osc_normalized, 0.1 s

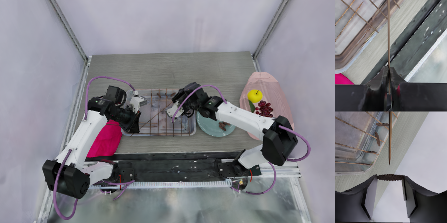R 340 -49 175, 58 49 -65, 48 44 76, 42. L 171 167 173, 6 -58 -81, -71 -60 38, 2. Camera -154 37 941, 47 -1 -88, -5 -100 -1

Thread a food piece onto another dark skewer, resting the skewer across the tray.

[0.004, 0.002, 0.003, 0.000, 0.000, 0.000, 0.07, 0.000, 0.000, 0.000, 0.000, 0.000, 0.000, 1.00]
